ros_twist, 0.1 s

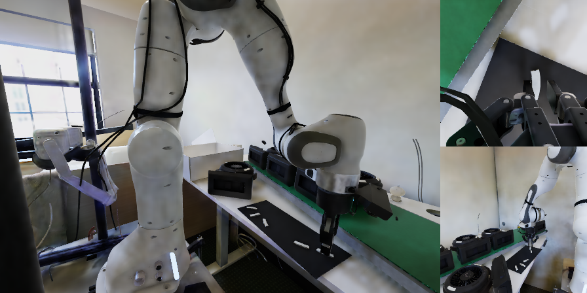R 381 -219 29, 0 0 -100, -93 -37 0, 22. Camera -75 -438 381, 48 85 -20, 87 -49 1

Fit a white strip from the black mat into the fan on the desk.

twist: {linear: {x: 0.000, y: 0.000, z: 0.000}, angular: {x: 0.00, y: 0.00, z: 0.00}}
gripper: {position: 0.022}
